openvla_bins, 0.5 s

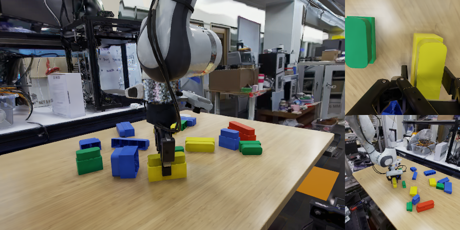R -20 127 546, 3 97 22, 21 21 -95, 50. Camera 275, -2 -97 -22

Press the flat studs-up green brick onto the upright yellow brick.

130 62 126 128 128 128 170
